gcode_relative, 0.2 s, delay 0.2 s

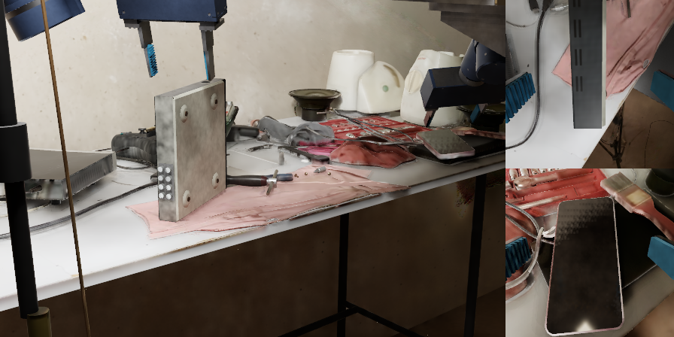R 332 -335 85, 60 -44 -67, -54 -84 7, 91. L 372 289 235, 13 -22 -97, -86 -51 0, 92. Camera -616 924 394, 76 -60 -26, -62 -79 0

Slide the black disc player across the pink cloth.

T1 G91 G1 X0.0 Y0.0 Z0.0 A0.0 B0.0 C0.0 S92.0
T2 G91 G1 X2.9 Y-1.1 Z-10.9 A0.0 B0.0 C0.0 S82.2
